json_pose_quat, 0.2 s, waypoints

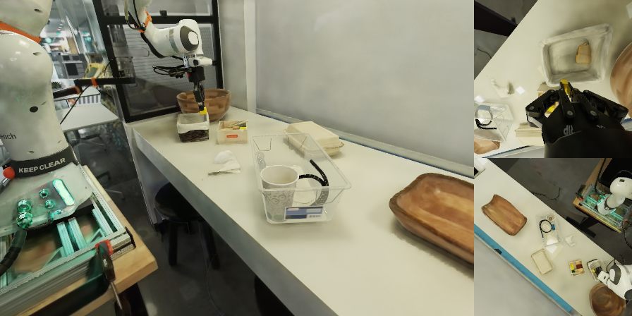R 589 215 141, -3 -15 -99, 68 72 -13, 14. Camera 19 -696 406, 57 69 -45, 75 -66 -6
{"arm": {"position": [0.589, 0.215, 0.141], "rotation": [0.013, 0.367, 0.927, -0.073], "gripper": 0.014}}

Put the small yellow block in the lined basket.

{"arm": {"position": [0.577, 0.219, 0.149], "rotation": [0.019, 0.377, 0.922, -0.085], "gripper": 0.000}}
